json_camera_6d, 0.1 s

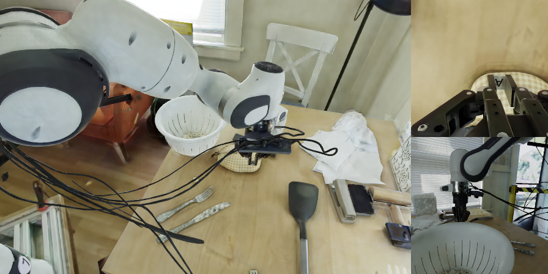R 159 81 773, 3 71 70, -100 -4 9, 17. Camera 688, -2 -72 -70
{"arm": {"position": [0.159, 0.081, 0.773], "rotation": [-0.088, 0.703, -0.706, -0.996, -0.037, 0.087], "gripper": 0.017}}

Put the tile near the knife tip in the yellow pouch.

{"arm": {"position": [0.150, 0.051, 0.804], "rotation": [0.155, 0.683, -0.714, -0.988, 0.124, -0.096], "gripper": 0.000}}
